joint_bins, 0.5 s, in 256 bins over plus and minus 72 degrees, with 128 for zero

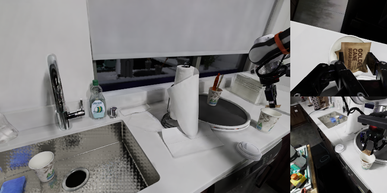R joints -16 22 -10 -101 -14 105 -41, 483 -303 158, -41 -15 -90, -35 94 1, 44. Camera 140 560 468, 83 -36 -42, -37 -93 5

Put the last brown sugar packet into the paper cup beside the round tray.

128 128 128 127 128 129 127 57
